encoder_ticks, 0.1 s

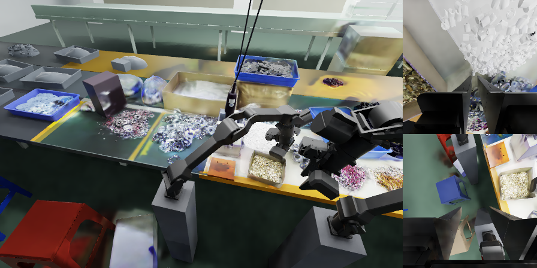R joints 87 61 77 -85 -5 15, -7 -110 248, -7 37 -93, 95 -25 -17, 53. L joints -55 144 129 -59 0 -117, 315 -140 31, 15 -21 -97, 86 -45 23, 10. Camera -371 100 715, 71 17 -68, 23 -97 0
3043,2746,2925,1086,1992,2217,53,1424,3686,3510,1372,2049,720,10

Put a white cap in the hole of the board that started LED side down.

3043,2746,2925,1086,1992,2217,52,1424,3686,3511,1373,2049,720,18
